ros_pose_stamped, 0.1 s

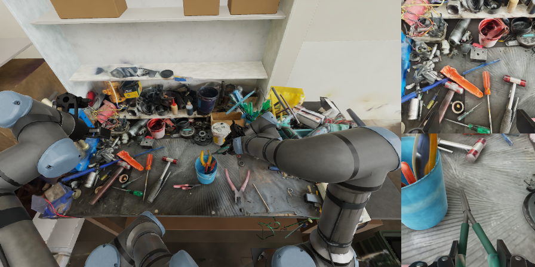R 543 -133 87, -9 69 -71, 99 12 -1, 47. L 370 370 421, 47 1 -88, 2 -100 0, 87. Camera -42 -29 923, 65 2 -76, 1 -100 -2
right_pose: {position: {x: 0.5427, y: -0.1327, z: 0.0872}, orientation: {x: -0.614, y: -0.693, z: -0.247, w: 0.286}}
right_gripper: {position: 0.0471}
left_pose: {position: {x: 0.3705, y: 0.3697, z: 0.4210}, orientation: {x: -0.970, y: -0.009, z: -0.245, w: 0.003}}
left_gripper: {position: 0.0870}

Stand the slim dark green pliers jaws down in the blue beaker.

right_pose: {position: {x: 0.5437, y: -0.1335, z: 0.0919}, orientation: {x: -0.614, y: -0.693, z: -0.249, w: 0.285}}
right_gripper: {position: 0.0067}
left_gripper: {position: 0.0876}
